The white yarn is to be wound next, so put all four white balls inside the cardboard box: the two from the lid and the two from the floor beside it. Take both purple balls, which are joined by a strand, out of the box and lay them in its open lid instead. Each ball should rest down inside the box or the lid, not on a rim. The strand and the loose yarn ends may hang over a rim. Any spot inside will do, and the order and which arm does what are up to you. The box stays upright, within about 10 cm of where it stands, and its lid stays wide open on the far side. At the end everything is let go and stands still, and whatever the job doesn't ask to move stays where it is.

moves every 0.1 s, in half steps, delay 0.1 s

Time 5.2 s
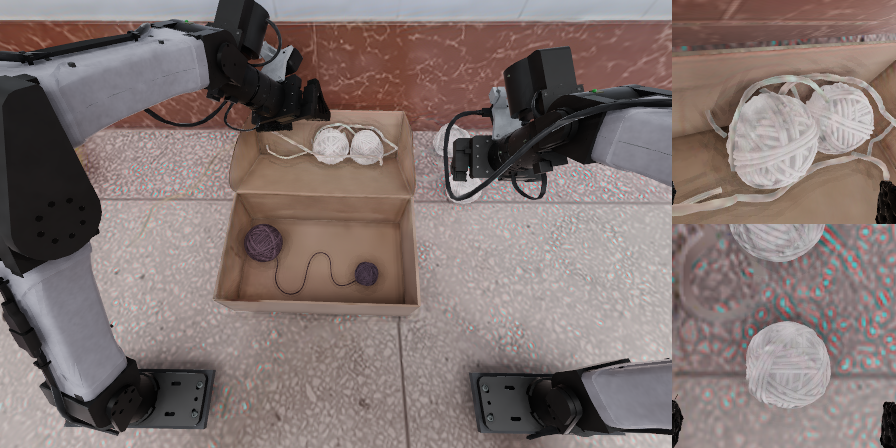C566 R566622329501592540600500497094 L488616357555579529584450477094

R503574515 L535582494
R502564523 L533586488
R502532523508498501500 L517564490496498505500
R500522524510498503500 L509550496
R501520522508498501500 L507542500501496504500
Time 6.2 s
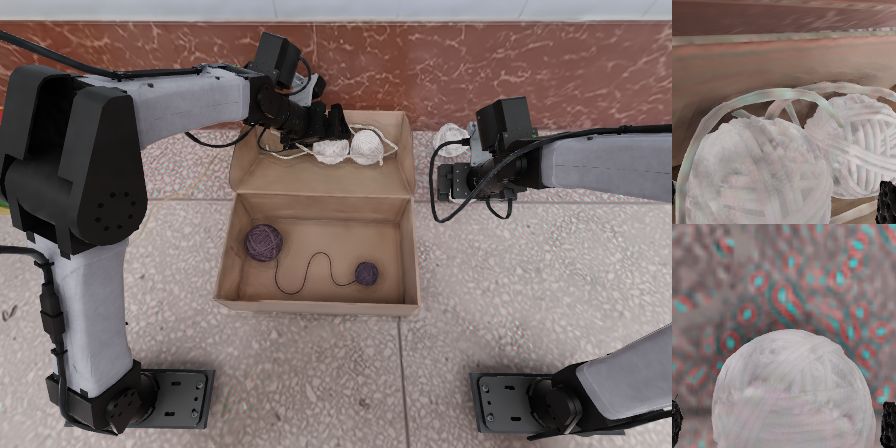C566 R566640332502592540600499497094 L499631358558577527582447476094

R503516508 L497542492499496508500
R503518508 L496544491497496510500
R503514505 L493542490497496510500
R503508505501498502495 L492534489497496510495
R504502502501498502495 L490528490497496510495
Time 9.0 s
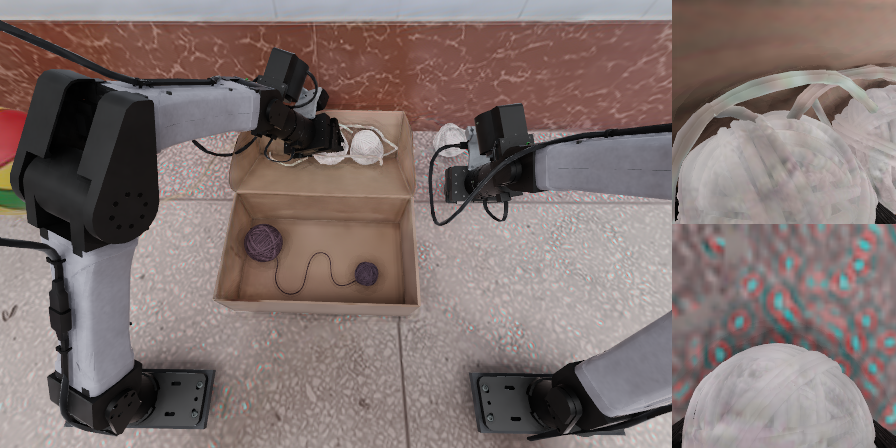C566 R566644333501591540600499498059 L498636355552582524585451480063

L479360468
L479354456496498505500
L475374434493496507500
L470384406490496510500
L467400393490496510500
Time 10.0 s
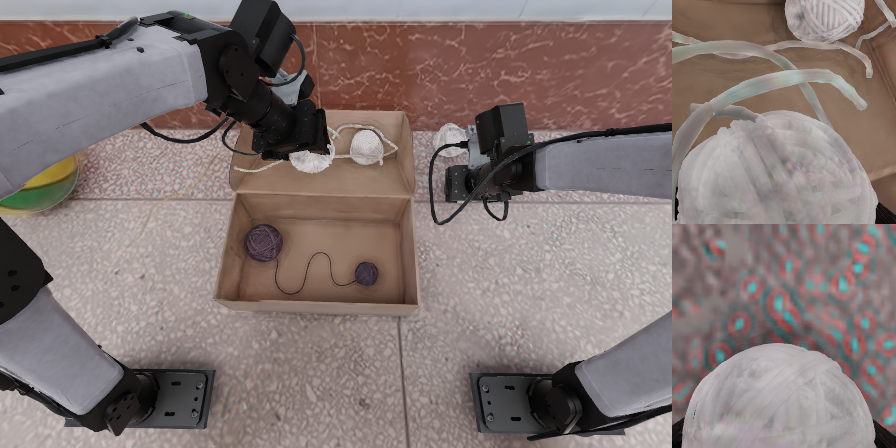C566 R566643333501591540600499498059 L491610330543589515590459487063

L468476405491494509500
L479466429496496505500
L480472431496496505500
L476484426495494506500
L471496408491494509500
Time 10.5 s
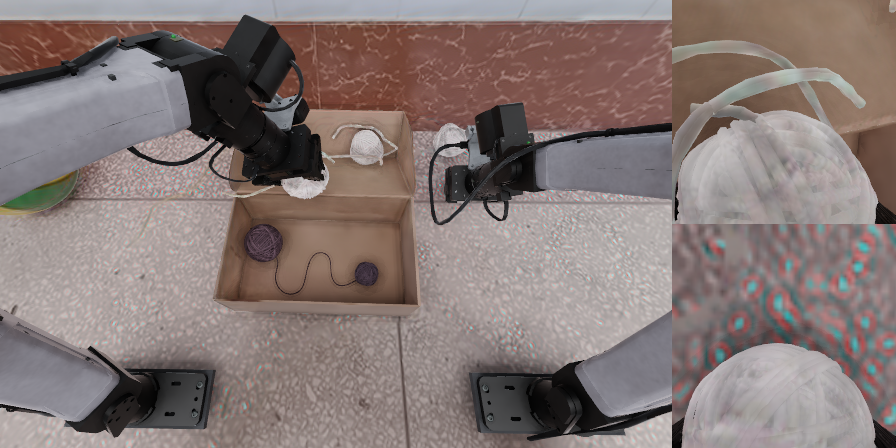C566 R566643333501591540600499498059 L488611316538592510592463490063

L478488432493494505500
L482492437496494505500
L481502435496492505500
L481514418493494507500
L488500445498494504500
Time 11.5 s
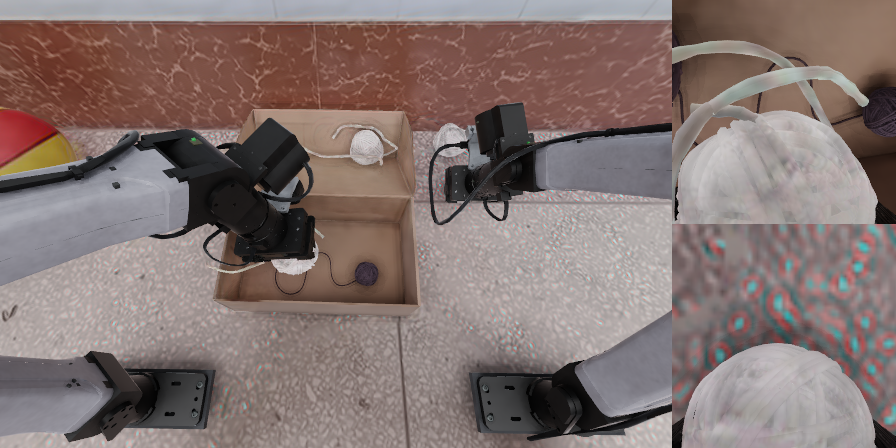C566 R566643333501591540600499498059 L484626287525597497597474496063

L513536488503492498500
L513522498503494498500
L509528499503494500500
L508528501
L504530499501496502500
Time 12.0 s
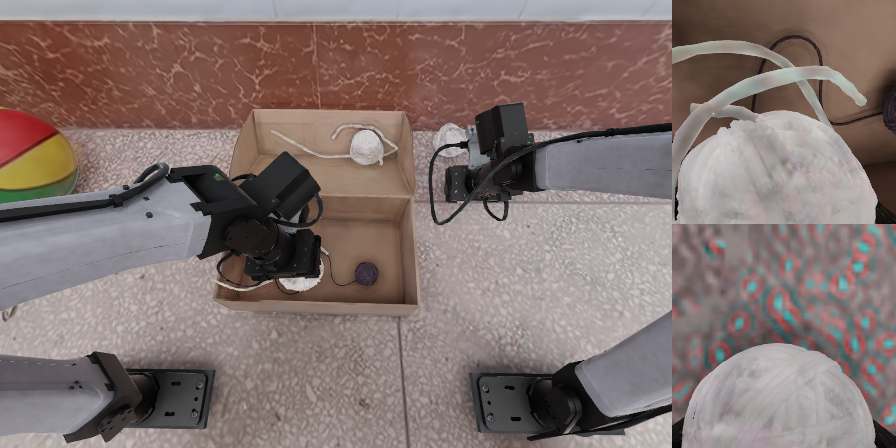C566 R566643333501591540600499498059 L486632285526597498597474497063

L504528499
L503522500500496500500
L503518500
L503516500
L503516500
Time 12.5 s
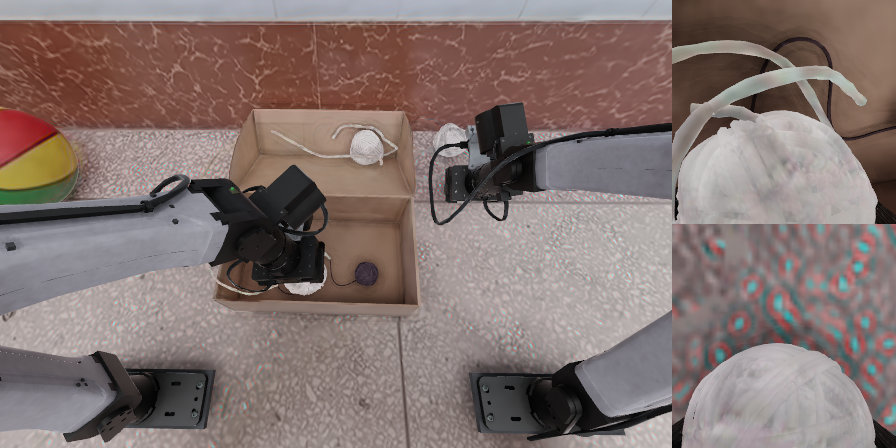C566 R566643333501591540600499498059 L487637285526597498597474498063

L502516499
L500512500
L499506498500498503519
L497502500500498503519
L497500500500498503511
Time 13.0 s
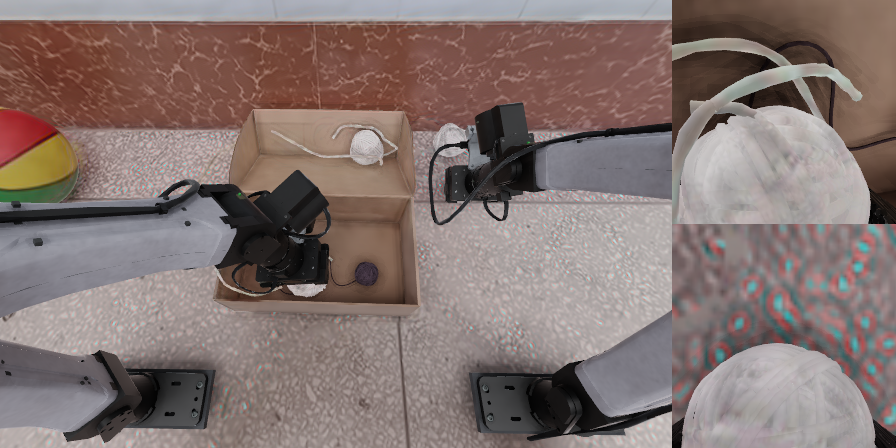C566 R566643333501591540600499498059 L488640284526597498597474498081

hold
hold
hold
hold
hold
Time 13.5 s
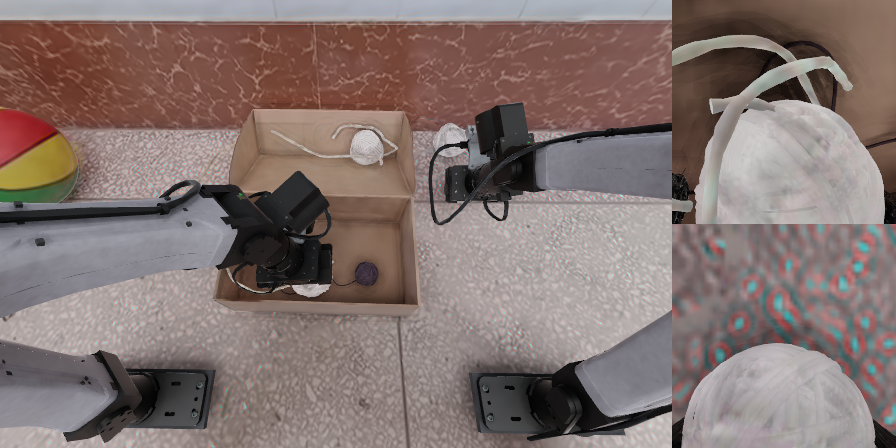C566 R566643333501591540600499498059 L488640285525597498597475499081

hold
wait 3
L497476502
L491456504
L489428513
L486406522504500499500
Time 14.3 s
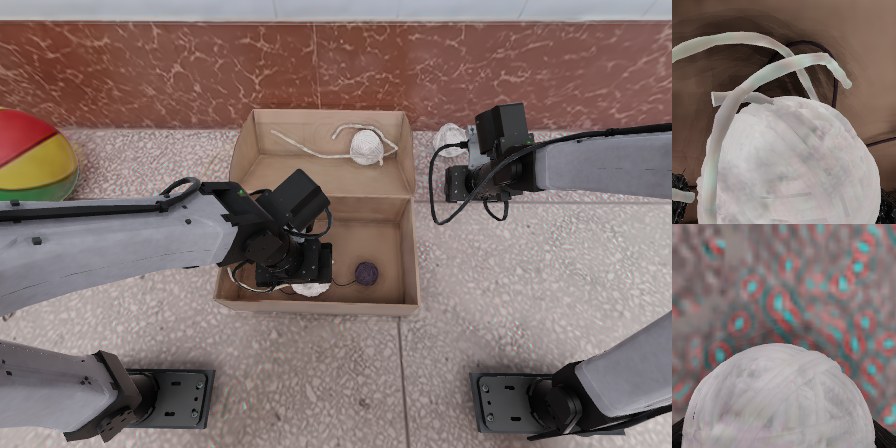C566 R566643333501591540600499498059 L487637285524597497597476500081

L487404524506500498500
L486410535509500499500
L488420541510500503500
L489424547511500505500
R499486498 L499432560513500505506
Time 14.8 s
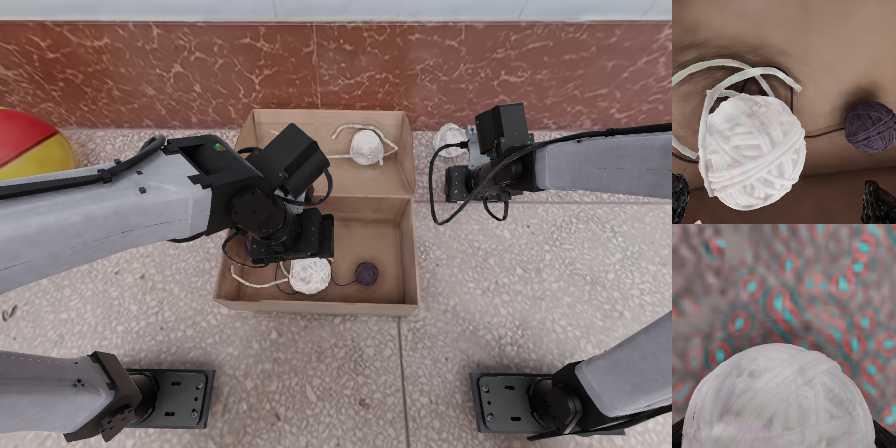C566 R566643333501591540600499498059 L490621293526596504596474500081

R499474496 L503448566513500508506
R498460494 L507462571511498509500
R498460497 L499482550507500510500
R497438495507502500500 L501486553509500509505
R495422493510504500500 L505488563511500509505
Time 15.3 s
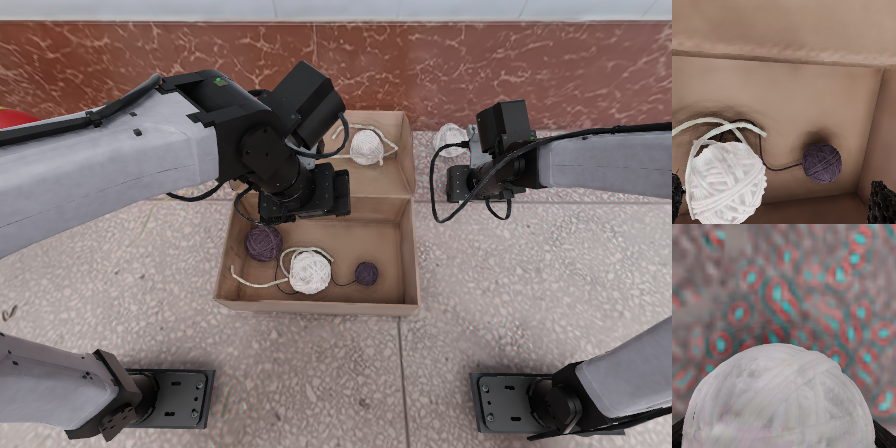C566 R567641331502592538600499498059 L494612305525596513597475499089

R492410489510506500500 L517484582516498508500
R495426493510506500500 L509488565513498505500
R483430487507508500500 L509490565513498505500
R475434476506510498500 L514492571515498507500
R468424469508510497500 L524490589517498507500
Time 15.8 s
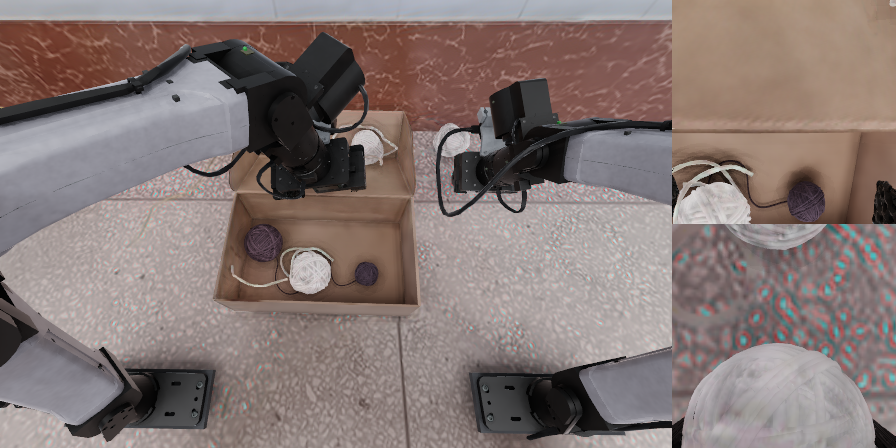C566 R564629330501591542600500497059 L499610317522595521597478499091

R478432479508510497500 L513496569513498505500
R472436478510514497500 L510496569515498507500
R463444472509516496500 L512496575515498507500
R449442463509516496500 L524494591517498507500
R464446474510514497500 L511500571513498505500
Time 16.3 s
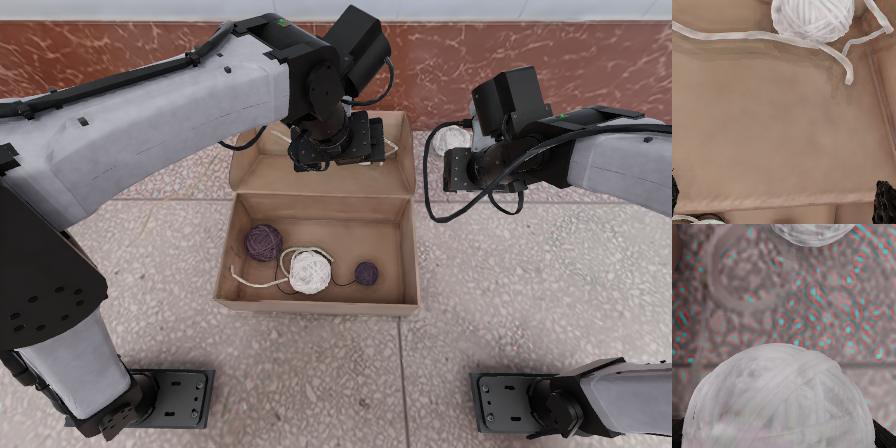C566 R555620324502590544600499496059 L507609331521593530598479499091

R465448476513518498500 L504506564510498507500
R459452470512520496500 L505506565510498507500
R444452466514520495500 L517504582515498507500
R434450463516520498500 L512512572512498506500
R441456466516522498500 L504518561509498509500
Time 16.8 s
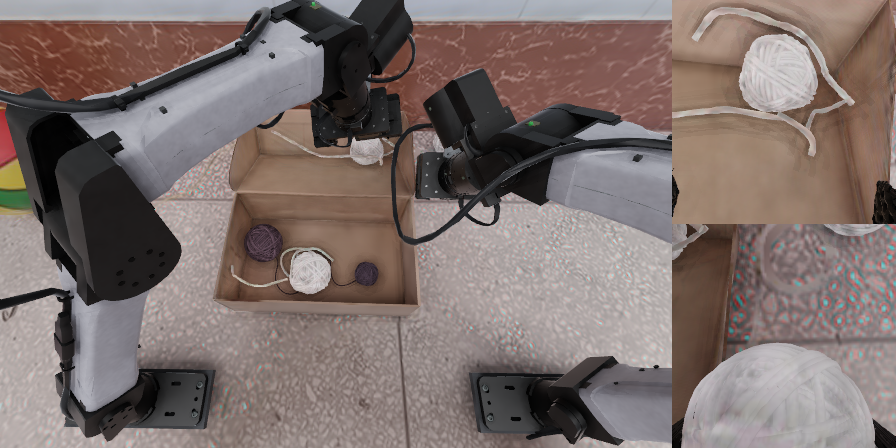C566 R541613319505588548600499493059 L513610343519591537598480499091

R446462465515524497500 L500520554507498510500
R444474466516524496500 L495520545506498508500
R441490466515524494500 L491524536505500507500
R447506467513524493500 L487526527502500506500
R453524469511524492500 L486518525
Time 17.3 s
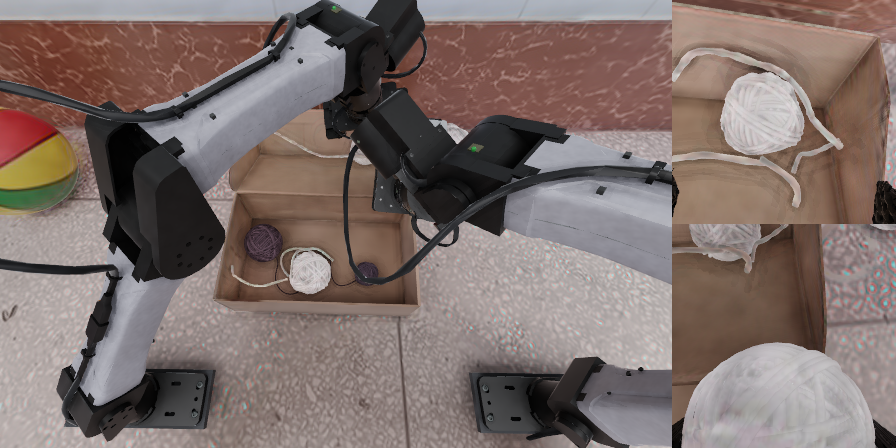C566 R525610311507584553599500488059 L516613349517590539598482499091

R457534474514524495500 L487510524
R473530483513522493500 L488504521
R483544490514520495500 L488500521
R486552498518520497500 L487502519
R487556499518518497500 L487504519
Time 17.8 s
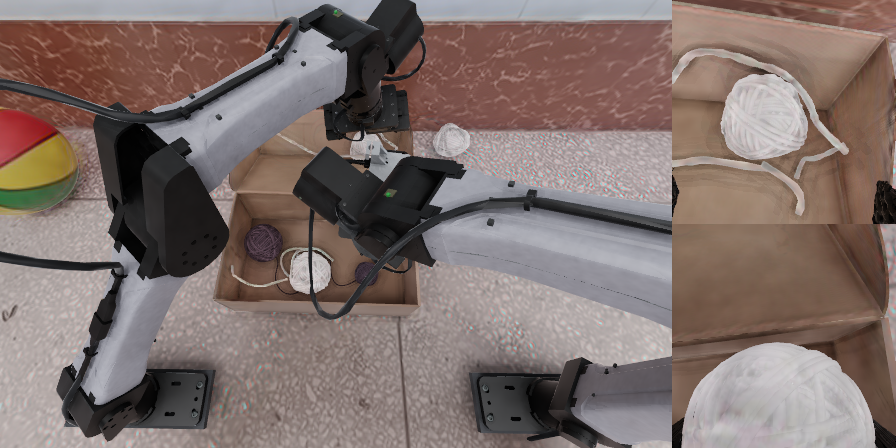C566 R517618306513583555598498480059 L516614349517590540598482499091

R494572499518516497500 L488504518
R503576500516514496500 L494504512
R508570504516512496500 L499500506
R506546505515510497500 L503498500
R506536505514508500500 L504498499
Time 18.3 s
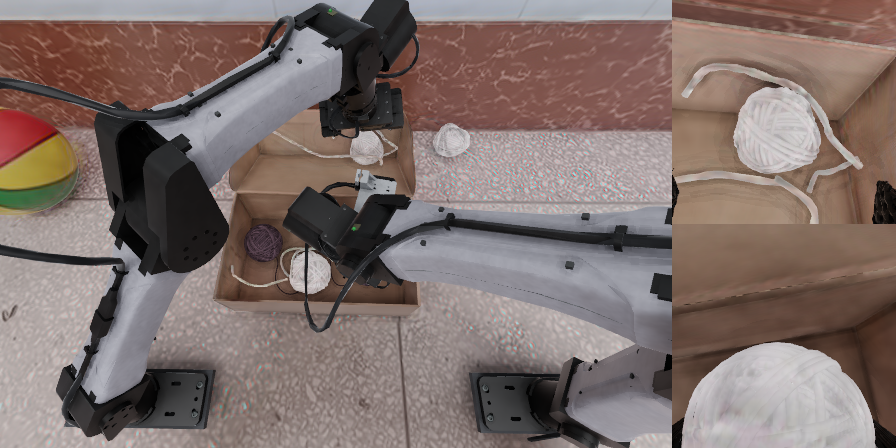C566 R515631305517581556597497475059 L514615352515590540599484499091

R506532505514508500500 L504498499
R511536502512506496500 L504498499
R513538501510506493500 L504498499
R513532498510504493500 L504498499
R513528498511504495500 L504498499
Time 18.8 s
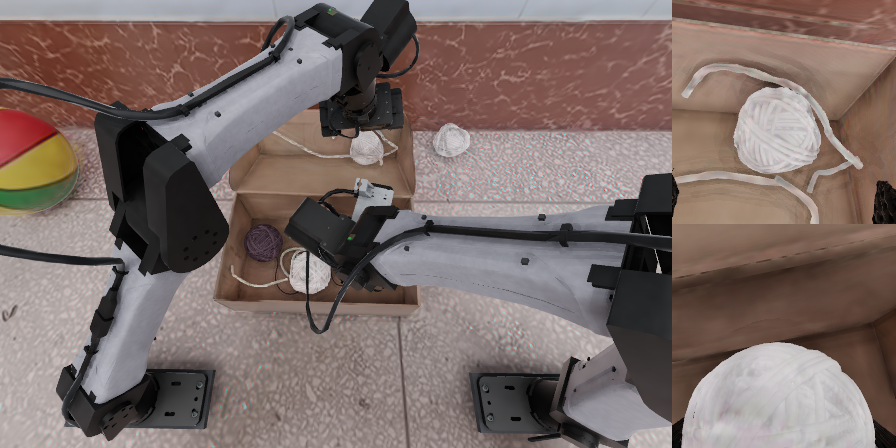C566 R514636306516580558596500474059 L514615352515590540599484499091

R515526497510504493500
R515526497510504493500
R516526498510504493500
R518520497508504494517
R518516497507504493517
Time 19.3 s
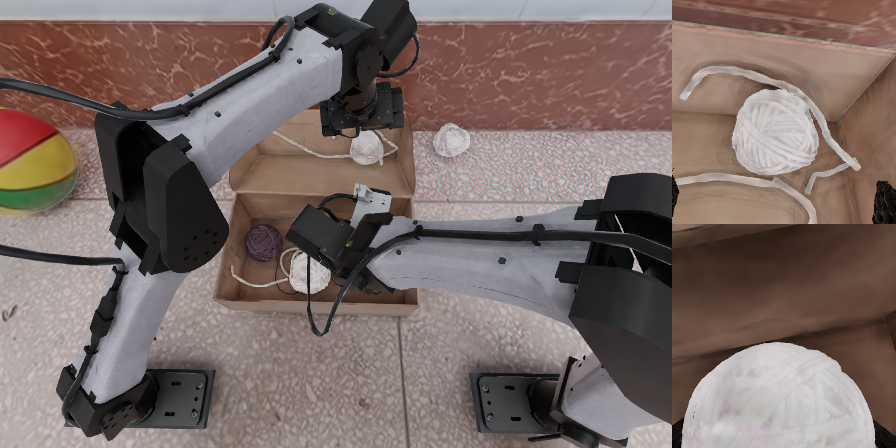C566 R514639306515580559597501474065 L514615352516590541599483499091

R515512497507504493510
R516510496507504493500
R518510497507504493500
R518510497507504493500
R516510496507504493500
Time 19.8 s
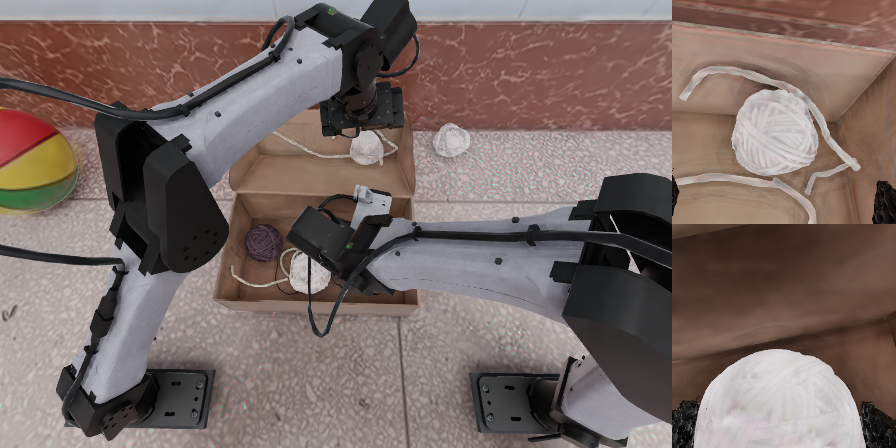C566 R514640306516578560596500473075 L514615352516590541599483499091

R512508496504502495500
R506502498
hold
hold
hold
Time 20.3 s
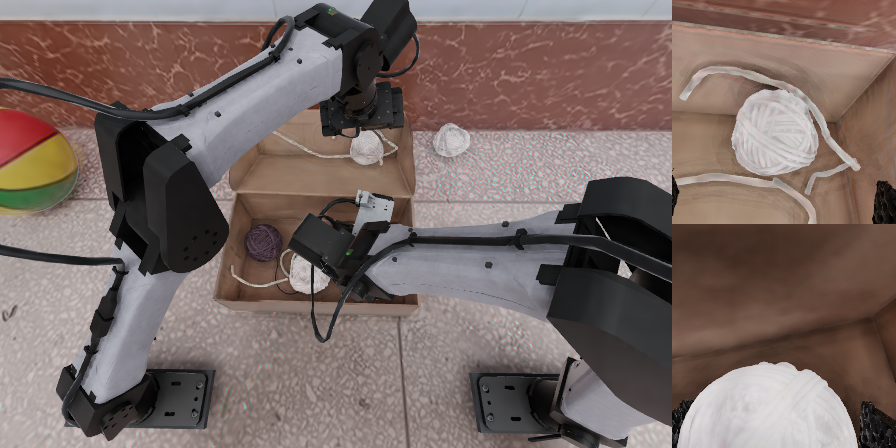C566 R516641306519577561596499472075 L514615352516590541599483499091

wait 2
R502480499
R502458499
R503430498496498501500
R505400497490494503500
R502390499489492505500
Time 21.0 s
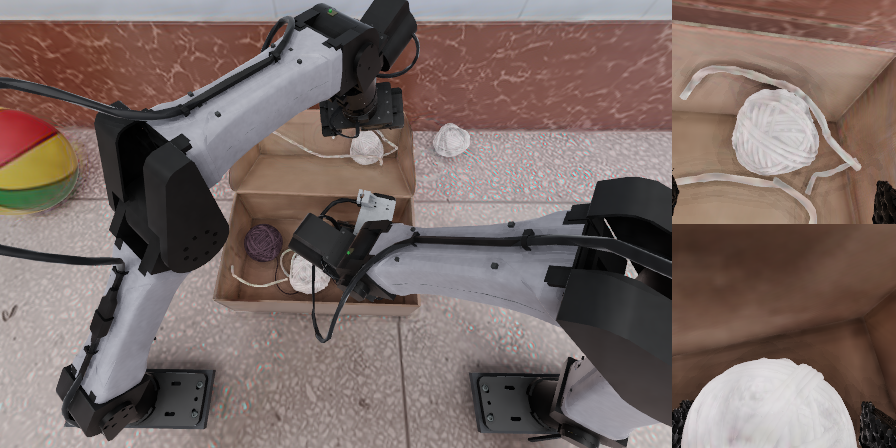C566 R517637305520577560596497472075 L514615352515590541599484499091

R508388494483488507500
R521400485475486503500
R529406479471484501500
R536406472468480501500
R544408466467478502500
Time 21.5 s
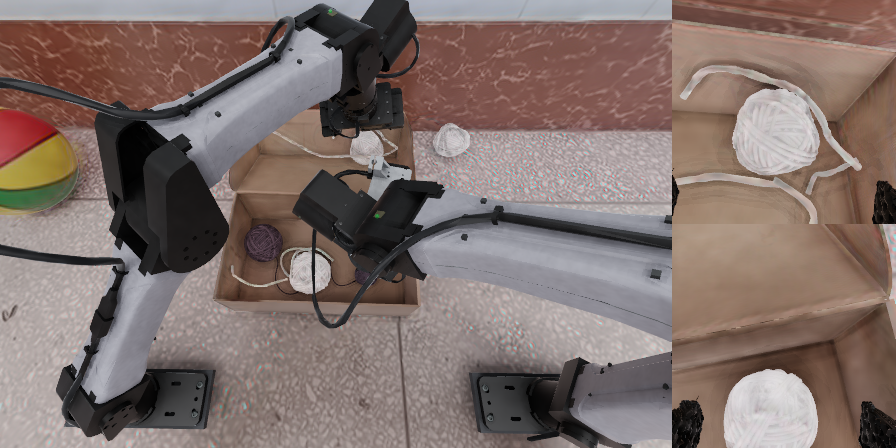C566 R519619306514582555597499476075 L514615352515590541599484499091

R545422463468478503500
R554432459468478503495 L502514506
R559440452467476506495 L504530512
R558446454470478507500 L508538514
R563456450470478507500 L513562518
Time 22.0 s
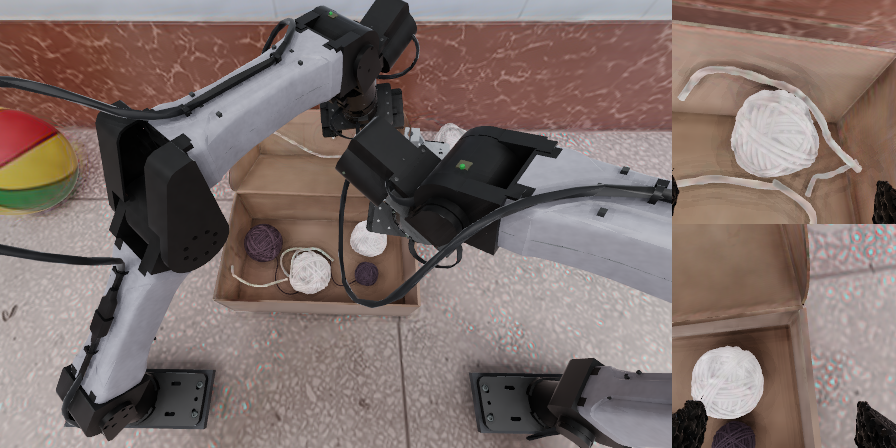C566 R531607302510589544599497483071 L515616352516590541599483499091

R562470446472478505500 L514582520
R562482446472478505500 L511596519
R553490447474480504500 L510592517
R541492454477480506500 L509574516
R530494459480482507500 L509558516
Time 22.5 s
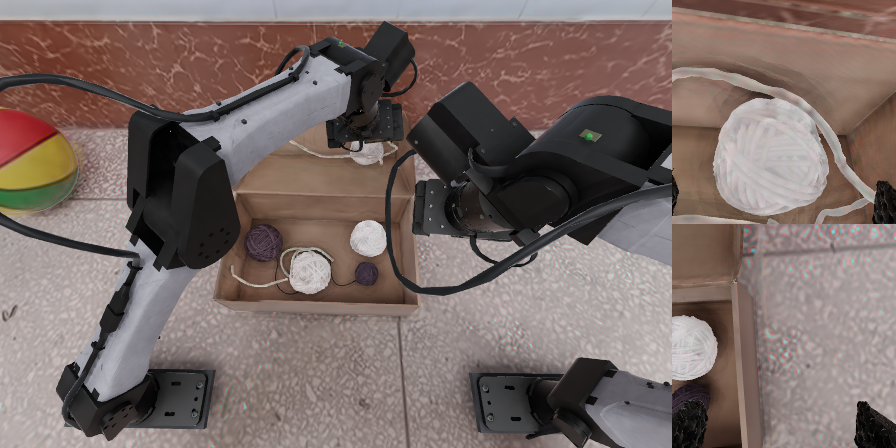C566 R543604297507594534599497490071 L517628355516590541599483499091

R523494464483484507500 L508548514
R516492467487486507500 L505546511
R512494469489488508500 L503548510
R513494471489488508500 L501546509
R515492472489490508500 L500548507
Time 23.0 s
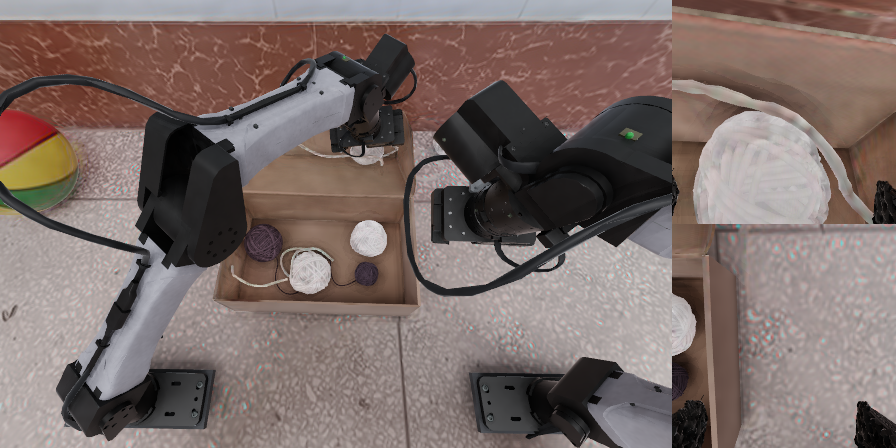C566 R547604294506596529600496494071 L518631356517589542598482499091

R513490473491490509500 L499548506
R509490474491490509500 L498544504
R503490476493492507500 L497540502495500503495
R499492478493492507500 L496536501495500503495
R498492480494492509500 L496534501495500503491
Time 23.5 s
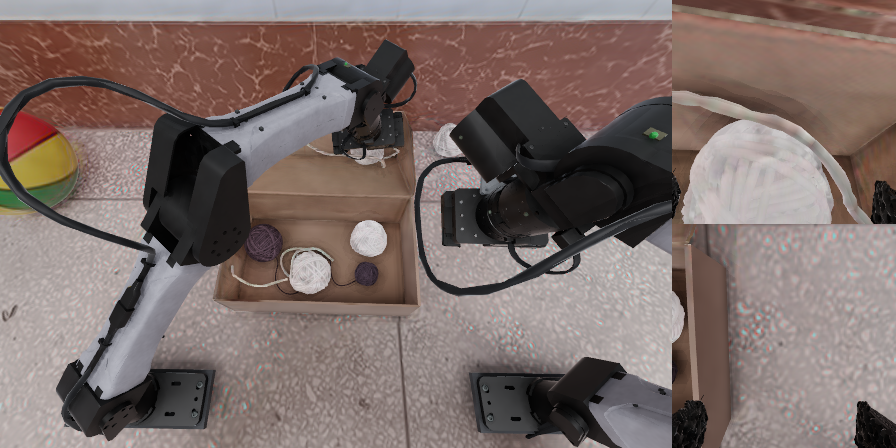C566 R549604293505596528600496495071 L519633357517589542598482498087

R496492481494494509500 L496530501495500503491
R496490481494494509500 L496530501495500503491
R497490485496496508500 L496526501497500502491
R497494490496496505500 L497516502498500501491
R498498494 L498504501498500501491
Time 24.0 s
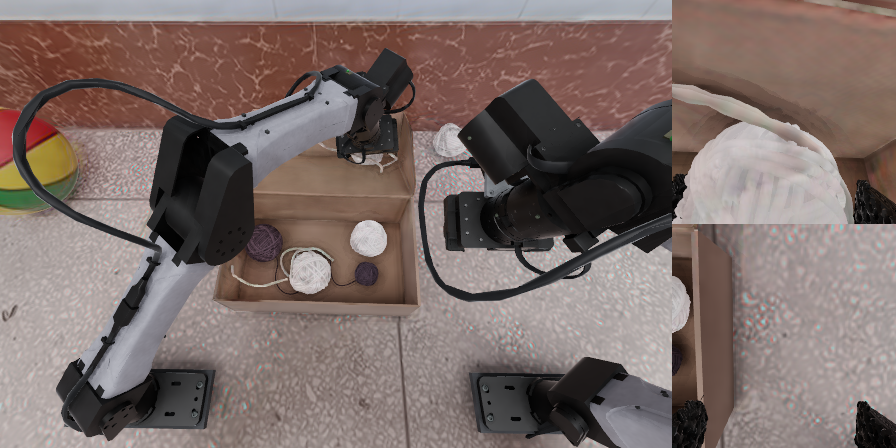C566 R549603291501597526600499497071 L518637357516590541599483499070

L497504500498500501491
L497502500498500501491
L499500498498500501491
R500498503 L499498498500500500491
R500498503 L499498498500500500491
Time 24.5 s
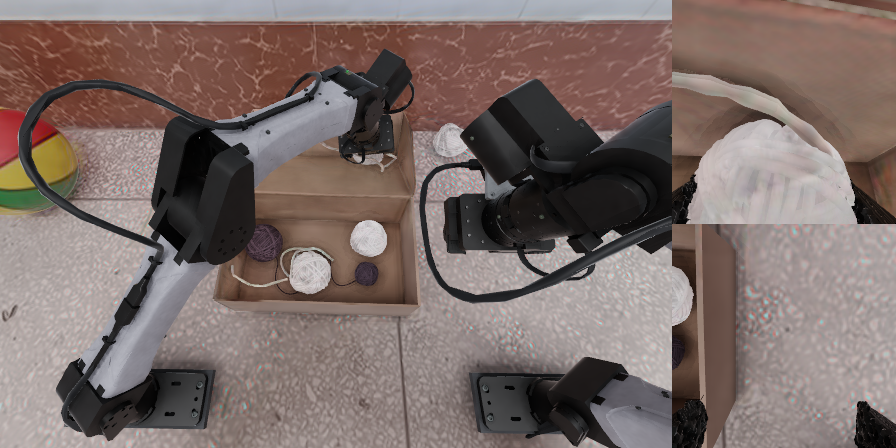C566 R549604290500597525600500498071 L518638357516590541599483499060

R501498504 L500498497500500500491
R500498503 L500500497500500500491
R500498503 L499498498500500500495
L499500498500500500495
L499500498500500500495
